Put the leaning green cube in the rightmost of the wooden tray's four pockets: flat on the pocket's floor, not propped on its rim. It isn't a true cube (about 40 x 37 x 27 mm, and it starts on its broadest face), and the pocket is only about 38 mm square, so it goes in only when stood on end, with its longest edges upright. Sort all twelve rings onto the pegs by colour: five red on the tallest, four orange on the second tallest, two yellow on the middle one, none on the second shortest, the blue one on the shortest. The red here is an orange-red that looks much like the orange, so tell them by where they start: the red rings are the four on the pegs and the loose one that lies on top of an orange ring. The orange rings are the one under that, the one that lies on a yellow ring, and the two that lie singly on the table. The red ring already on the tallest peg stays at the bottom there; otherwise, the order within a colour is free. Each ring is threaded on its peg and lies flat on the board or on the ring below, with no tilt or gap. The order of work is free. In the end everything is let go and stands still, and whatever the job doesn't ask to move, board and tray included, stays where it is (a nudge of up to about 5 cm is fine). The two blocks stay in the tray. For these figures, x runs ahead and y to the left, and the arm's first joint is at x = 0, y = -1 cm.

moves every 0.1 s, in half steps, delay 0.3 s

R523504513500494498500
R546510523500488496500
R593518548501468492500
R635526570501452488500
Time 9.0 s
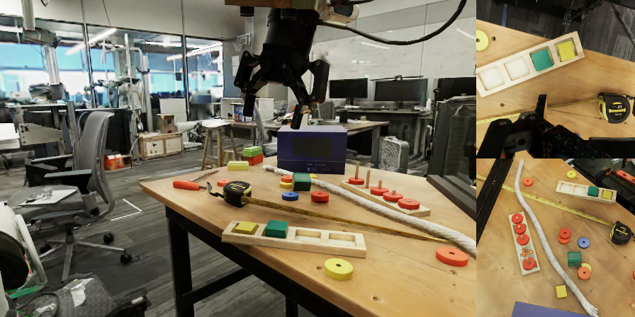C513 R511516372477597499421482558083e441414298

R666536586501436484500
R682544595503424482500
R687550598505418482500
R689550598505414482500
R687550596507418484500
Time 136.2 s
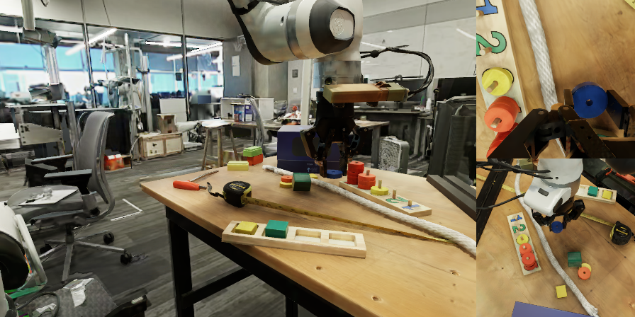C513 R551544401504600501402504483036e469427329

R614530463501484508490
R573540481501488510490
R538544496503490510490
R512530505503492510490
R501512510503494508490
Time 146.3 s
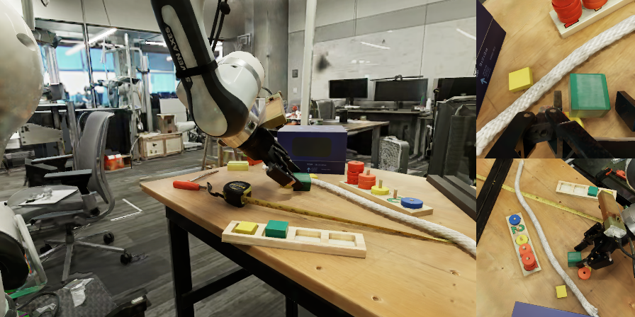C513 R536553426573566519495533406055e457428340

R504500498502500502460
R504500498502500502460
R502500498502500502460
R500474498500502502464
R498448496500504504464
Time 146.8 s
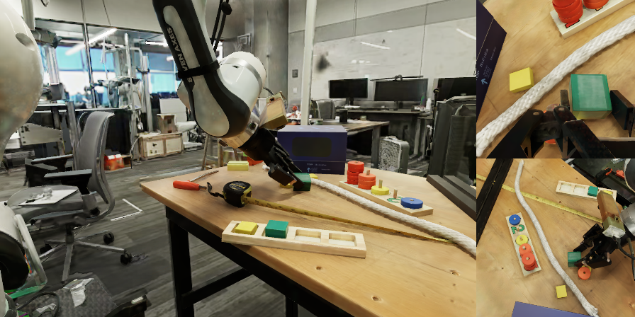C513 R536553426573566520495534406040e458428340

R496436462497522520464
R493440454495522522490
R491442420492534535490
R485458421492528531490
R480472399493540543490
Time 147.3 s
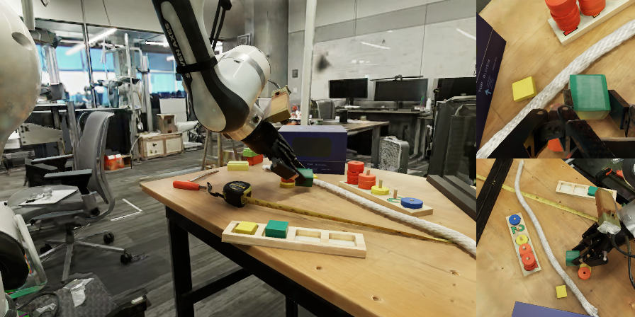C513 R538547425569570515485535408037e458427337

R475484385493550553490
R472492376500558564490
R470494376506562568490
R466494382514562569490
R463496386520562569490
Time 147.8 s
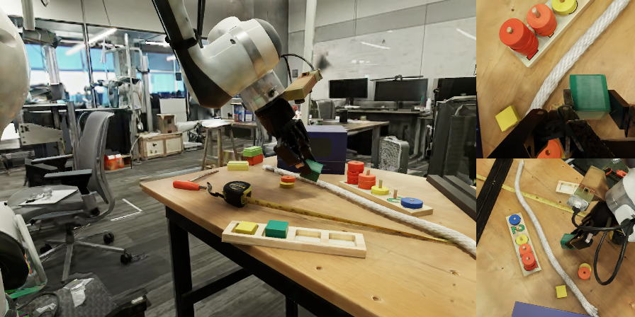C513 R540543413553585501454530416037e457423329

R457496395530562566490
R454496401536562564490
R452494403544562559490
R452492405550562555490
R450490405557560546490
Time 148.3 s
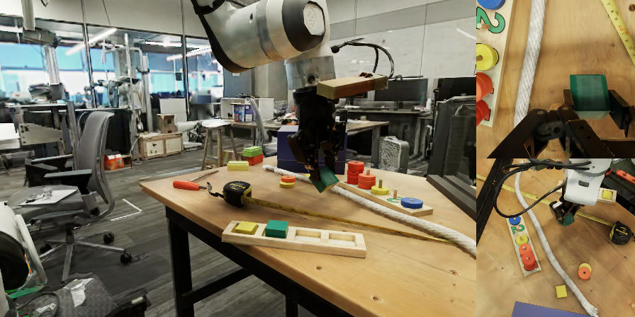C513 R542543393511599503411511456037e459420320

R448488407561560542490
R448486405566560534490
R452484403570560526490
R453486399569556516490
R455490399565550510490
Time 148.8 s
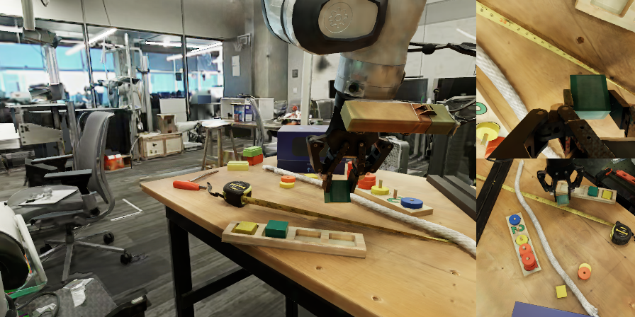C513 R542544376494594533400494498037e458418311

R455500429546530505490
R456506463532512502490
R460500503520500499490
R465492524516494499490
R470488530514492499490
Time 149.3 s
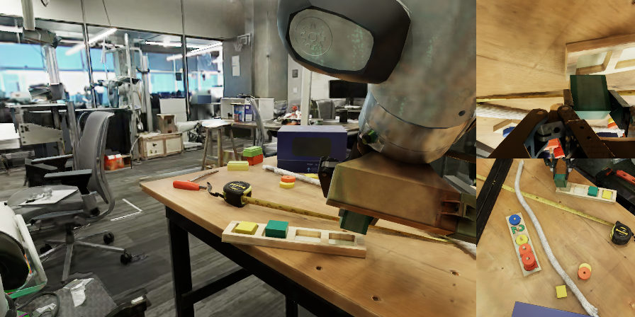C513 R541547352505577563407481531037e454416300

R472486530514492499490
R472486530512492499490
R472486528512492497490
R475488524510494497490
R481490517508496497490
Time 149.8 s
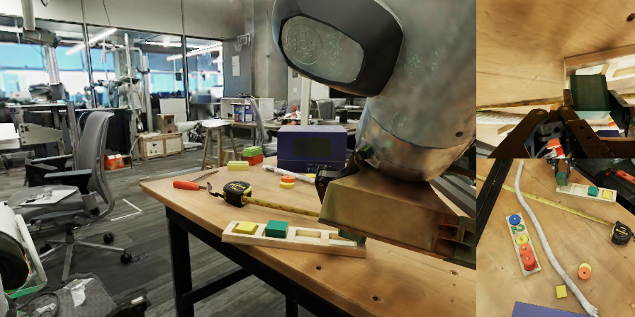C513 R540547352505576565407480531037e453416299

R489492509
R494494502
R500496500
hold
hold
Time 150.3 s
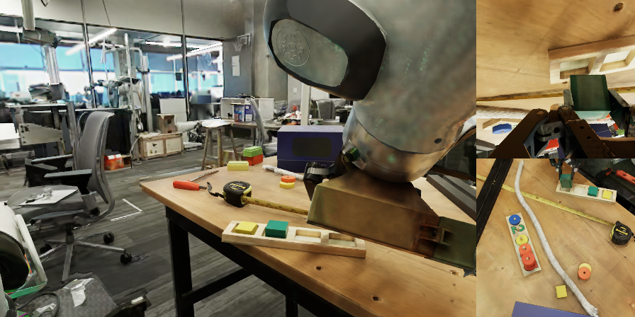C513 R537546355504573568406480527037e452415299

R502502498
R502504498
R502504498
R502504498
R502504498
R502504498
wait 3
R502510496496498502490
R504518494494498502490
R506526494494498502490
R506530494494498502490
R508530495
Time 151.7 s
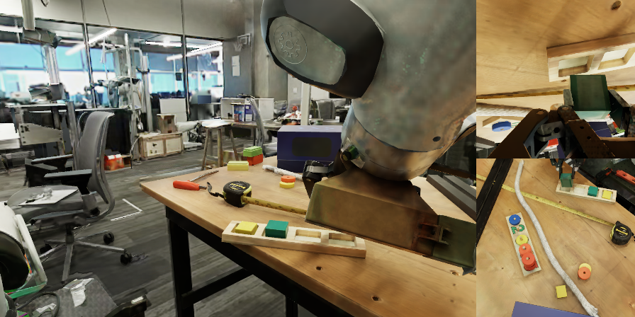C513 R536546355504573569406480527037e452415299

R512528497
R514520501
R516512501
R518508501
R522504501
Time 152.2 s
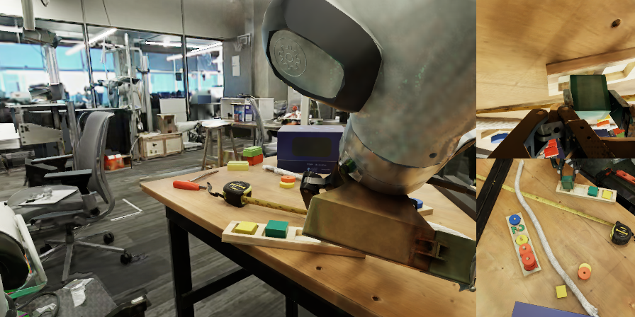C513 R535550354503574567406479527037e454416300

R524502500
R528502498
R524502498
R520504501498498496490
R512506501497498490490
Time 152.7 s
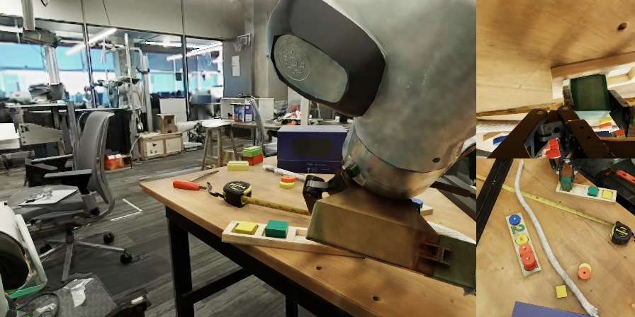C513 R537551354503574567406479528037e456416301

R510508503495498486490
R506510502493500480490
R500514500490500477490
R496514498488500473490
R492510499488500471490
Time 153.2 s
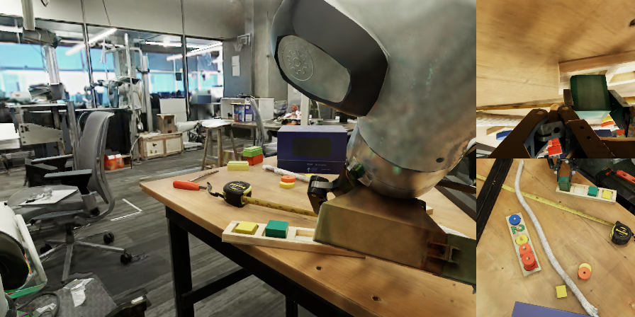C513 R539551354507574567405484527037e456416302

R492502497491500479490
R492502495491500487490
R492502495492500493490
R494500494494500496490
R494500494494500496490
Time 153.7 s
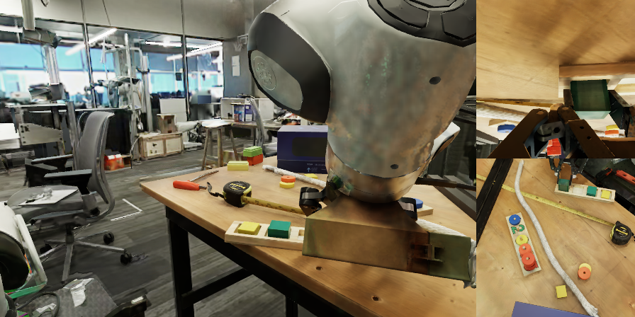C513 R539553355516574565404497528037e455416302

R494500494494500496490
R494500494
R496500494
R498500496
hold
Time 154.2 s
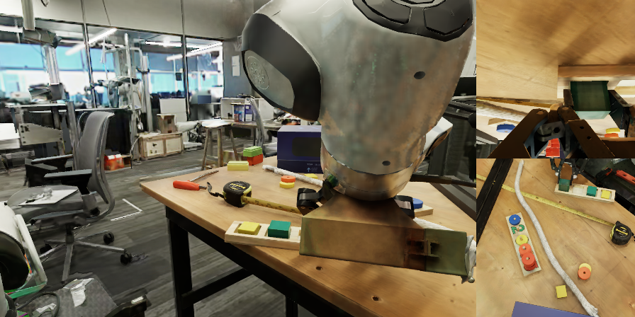C513 R538553355518576563404500527037e454416302

hold
hold
hold
R502500500502500500518
R502498500502500500518
R502500500502500500518
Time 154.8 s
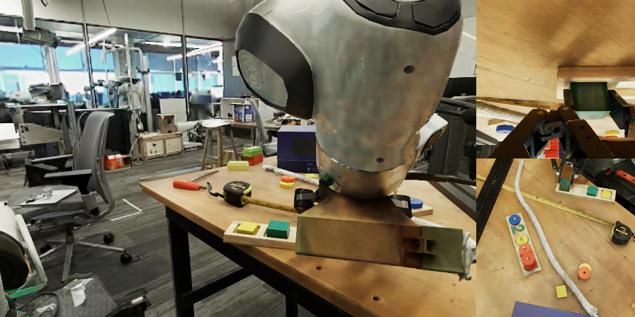C513 R537553354518576562404500528037e453416301

R504498500502500500511
R504498502
R504498502
R502488500
R502478496
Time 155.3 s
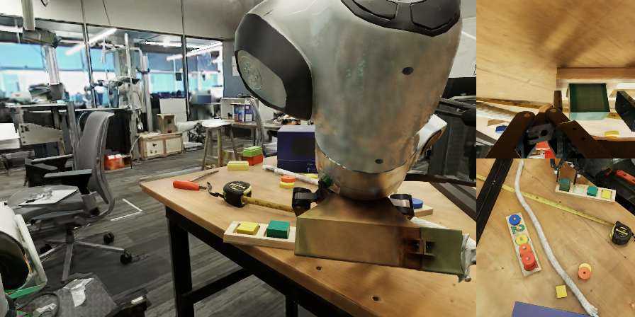C513 R537553354518576562404501528055e453416301

R497458490
R495440484
R490428497500502504500
R487424511
R480436565490506507500
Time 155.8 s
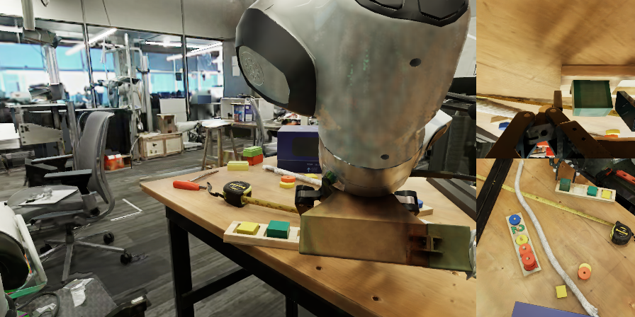C513 R539550352519576562404502527055e450415299

R477454610481510509500
R475476648469514512500
R479492666463516514500
R492500629471514510500
R503508616473516512500
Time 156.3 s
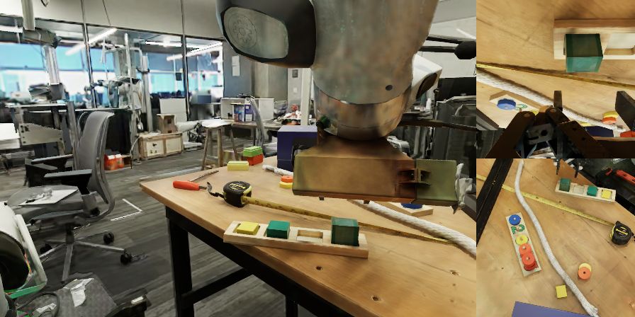C513 R537540361518579559404501529055e443414295

R513516583477514510500
R518516591475516512500
R515516585477516510500
R513514605473518512500
R512516591477516512500
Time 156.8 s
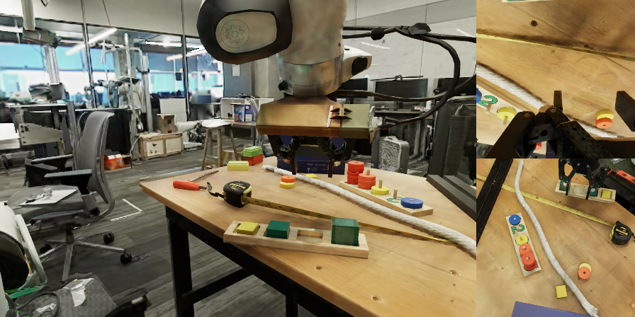C513 R532537383516589543406501533055e444415303

R506516618471520518500
R503516642465522522500
R505514666459524525500
R506526684459522523500
R508540690461522521500
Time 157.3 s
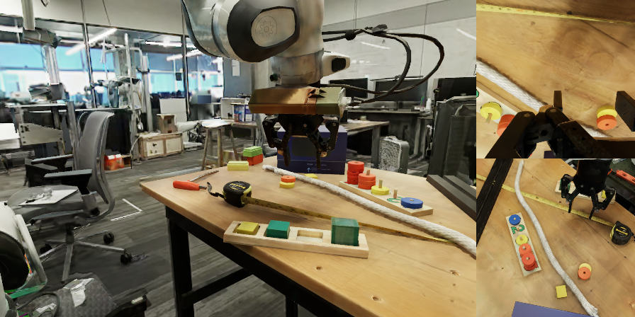C513 R530537402512596525409501541055e452418315

R512570660467518518500
R516594627473516514500
R521598579478512507500
R521588545484510503500
R517558521488508499500
